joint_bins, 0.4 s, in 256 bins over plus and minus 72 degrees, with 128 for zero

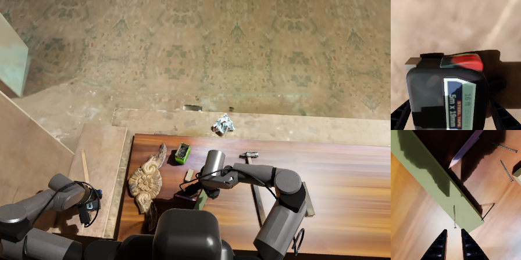R joints -92 -53 90 -110 90 -70 48, 315 -102 118, -6 1 -100, 86 51 -5, 15. L joints -59 96 -96 -107 -94 -40 43, 251 440 30, 0 0 -100, -34 94 0, 80. Camera 53 -37 1326, 41 1 -91, 6 -100 2

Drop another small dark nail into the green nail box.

132 130 131 131 131 132 126 38 124 135 131 122 132 122 130 200
